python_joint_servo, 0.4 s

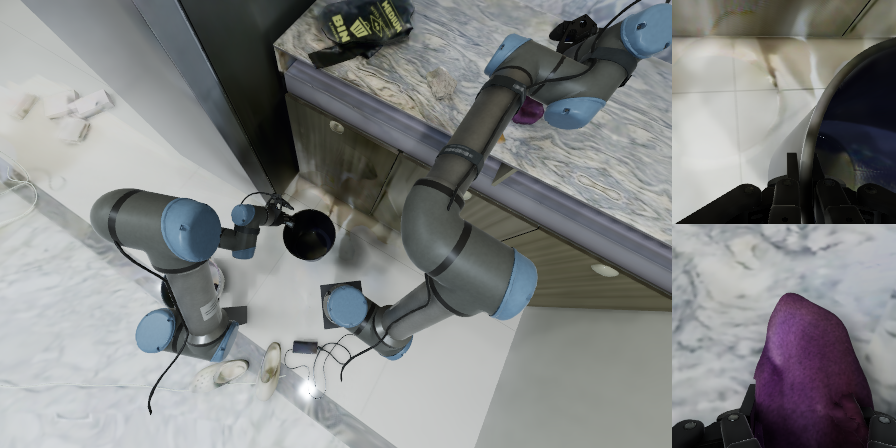R joints -131 -114 -56 -73 105 -27, 531 -827 888, 49 -9 -87, -20 -98 -1, 58. L joints -108 -127 -135 13 68 19, 394 -97 378, 20 -46 -87, -69 -69 21, 8. Camera 26 -224 1426, 29 -6 -95, -12 -99 3
right.servo_j([-2.286, -1.994, -0.975, -1.281, 1.829, -0.471])
right.gripper.move(0.058)
left.servo_j([-1.886, -2.209, -2.360, 0.226, 1.188, 0.330])
left.gripper.move(0.008)

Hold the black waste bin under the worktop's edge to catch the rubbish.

right.servo_j([-2.261, -1.986, -0.984, -1.260, 1.745, -0.321])
right.gripper.move(0.019)
left.servo_j([-1.931, -2.162, -2.330, 0.168, 1.204, 0.285])
left.gripper.move(0.000)
